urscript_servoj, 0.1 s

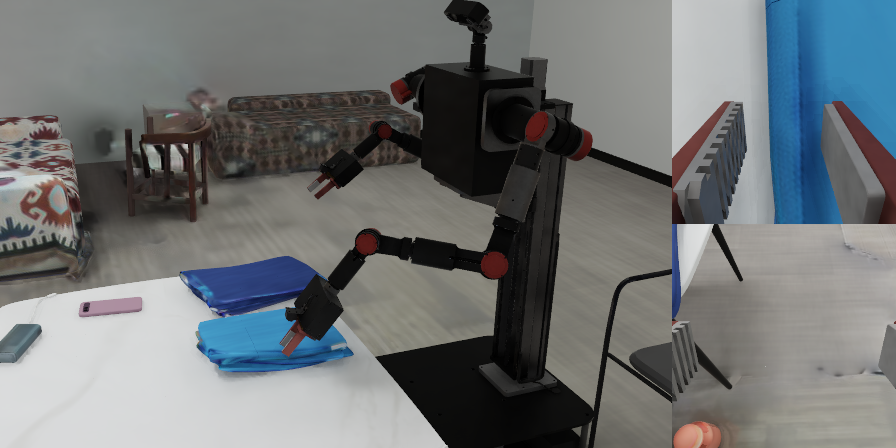R joints 67 -78 -65 -136 29 64 -8, 318 -411 172, 80 -2 -61, -2 -100 1, 70. L joints -114 -81 123 -81 -5 62 -26, 629 321 61, 61 -9 -79, -14 -99 1, 28. Camera 1029 1741 888, -32 -88 -34, -94 34 0
servoj([1.1611, -1.3671, -1.1311, -2.3708, 0.5073, 1.1236, -0.1452]) # right
rq_move(0) # right
servoj([-1.9856, -1.4105, 2.1552, -1.4184, -0.0883, 1.0805, -0.4550]) # left
rq_move(152) # left

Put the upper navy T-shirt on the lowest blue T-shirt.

rq_move(153) # left
